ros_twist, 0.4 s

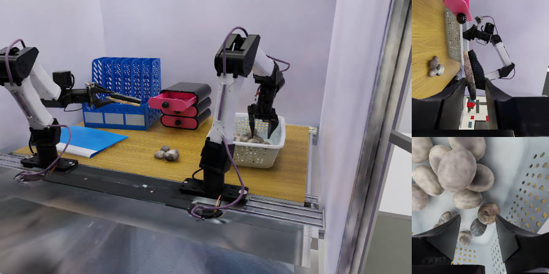R 360 -387 74, 28 15 -95, 29 -95 -6, 58. L 245 189 204, 57 -82 -3, 3 -1 100, 32. Camera -763 -522 493, 89 28 -36, 31 -95 0

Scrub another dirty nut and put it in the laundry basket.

right_twist: {linear: {x: 0.012, y: 0.105, z: 0.230}, angular: {x: 0.40, y: -0.41, z: 0.64}}
right_gripper: {position: 0.048}
left_twist: {linear: {x: 0.000, y: 0.000, z: 0.001}, angular: {x: 0.00, y: 0.00, z: 0.00}}
left_gripper: {position: 0.000}
